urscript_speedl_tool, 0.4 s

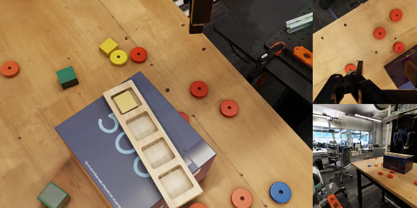R 64 456 398, 4 99 -12, 7 -13 -99, 64. Camera 642, 1 89 46, 100 -1 0

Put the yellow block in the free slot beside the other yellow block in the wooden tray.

speedl(in_tool([-0.100, -0.046, 0.042, 0.06, -0.03, 0.45]), a=5)
rq_move(76)
